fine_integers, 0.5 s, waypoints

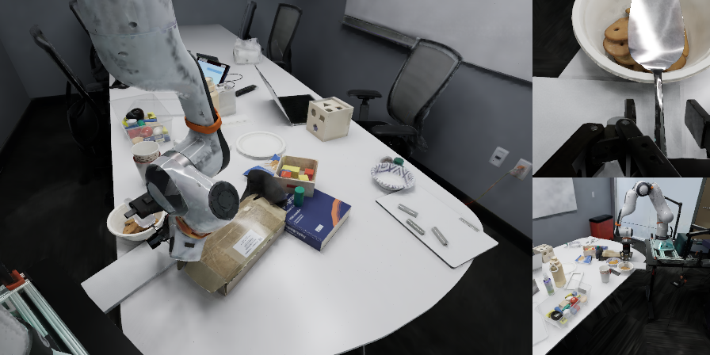R 347 184 56, -2 70 -71, 100 1 -2, 45. Camera 93 -330 639, 65 46 -61, 60 -80 3
34658,18357,5607,-17494,-17608,-7006,4549

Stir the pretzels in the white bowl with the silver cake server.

34692,18298,5555,-17397,-17769,-7180,0
